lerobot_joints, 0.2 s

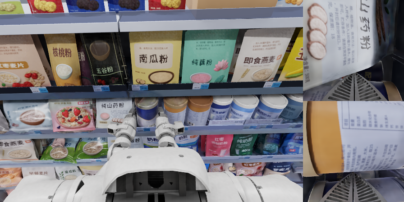R joints -84 2 -29 -111 78 22 -20, 614 -37 115, 98 7 -17, -17 -1 -99, 0. L joints 71 35 44 -120 -110 -44 15, 618 109 111, 98 -11 -17, 17 -3 99, 0. Camera -104 2 795, 76 1 -65, -1 -100 -2
{"right_j1.pos": -83.8, "right_j2.pos": 2.3, "right_j3.pos": -28.6, "right_j4.pos": -110.6, "right_j5.pos": 77.7, "right_j6.pos": 21.6, "right_j7.pos": -19.9, "right_grip.pos": 0, "left_j1.pos": 70.9, "left_j2.pos": 34.6, "left_j3.pos": 43.6, "left_j4.pos": -119.7, "left_j5.pos": -110.0, "left_j6.pos": -43.9, "left_j7.pos": 15.0, "left_grip.pos": 0}

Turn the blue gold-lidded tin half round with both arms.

{"right_j1.pos": -88.7, "right_j2.pos": 0.9, "right_j3.pos": -30.5, "right_j4.pos": -114.7, "right_j5.pos": 76.5, "right_j6.pos": 22.0, "right_j7.pos": -19.5, "right_grip.pos": 0, "left_j1.pos": 66.9, "left_j2.pos": 32.7, "left_j3.pos": 43.6, "left_j4.pos": -115.8, "left_j5.pos": -112.0, "left_j6.pos": -41.2, "left_j7.pos": 15.1, "left_grip.pos": 0}
